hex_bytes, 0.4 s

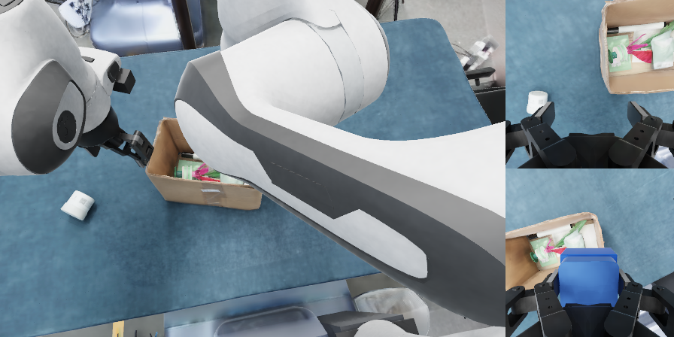R 7 478 262, -3 100 0, 92 3 -38, 61. L -235 534 247, -1 100 -1, 97 0 -23, 85. Camera 758, 1 92 39, 100 -1 0

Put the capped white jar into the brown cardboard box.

81B6B688C7FE7F4678C0A60B3859E78057FC8BB000
